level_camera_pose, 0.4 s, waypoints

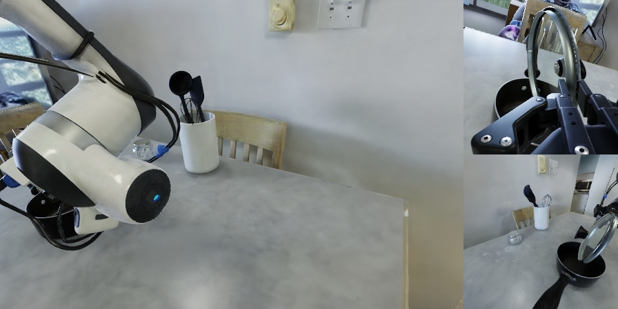R -374 257 469, -76 20 62, 54 -32 78, 15. Camera 443, -3 46 89, 100 6 0
R407564367424520562554468578015

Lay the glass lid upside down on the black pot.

R405563366426529560567536565000
